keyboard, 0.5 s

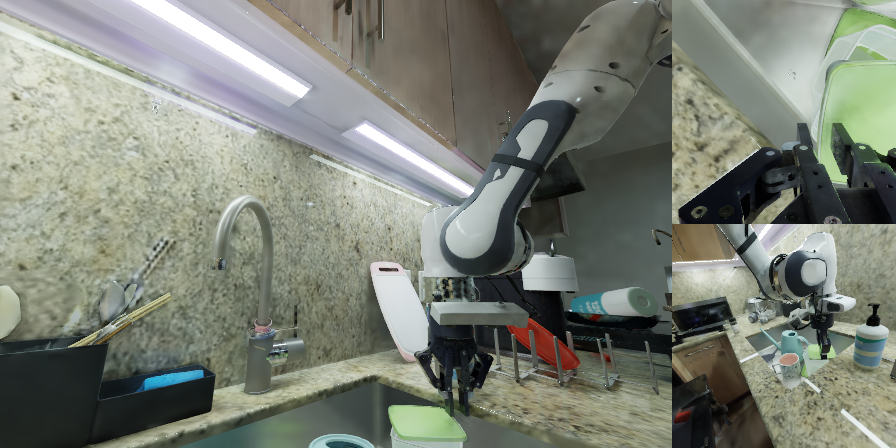R 212 197 518, 2 100 2, -100 2 -3, 21. Camera 200, -1 -22 98, 100 -3 0

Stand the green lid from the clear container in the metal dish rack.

> f3 x1
